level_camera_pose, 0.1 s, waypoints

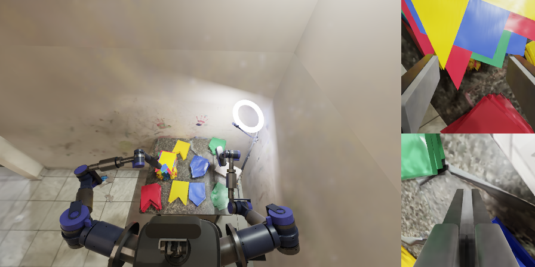R 171 1245 734, -8 90 42, 25 43 -87, 0. L -316 1156 609, 16 96 22, 82 -1 -57, 46. Camera 1356, 1 78 63, 100 -2 0
R543811433492590542525543413000 L421789402516596522582499443046

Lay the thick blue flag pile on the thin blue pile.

R532814420469594511473502404000 L420790402515597522583500444046
